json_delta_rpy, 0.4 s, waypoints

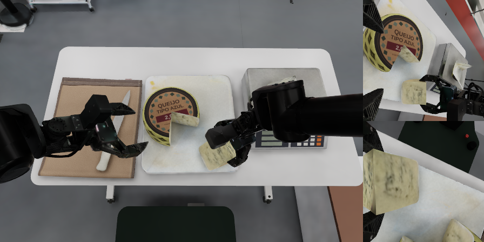R 382 -151 67, -11 24 -97, 91 41 0, 86. L 408 93 216, 34 -69 -64, -90 -44 0, 95. Camera 170 -9 866, 37 0 -93, 2 -100 1

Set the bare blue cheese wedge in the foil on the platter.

{"right": {"position": {"x": -1.3, "y": -0.3, "z": 23.0}, "grip": 0.82}, "left": {"position": {"x": 0.0, "y": -0.1, "z": 0.0}}}
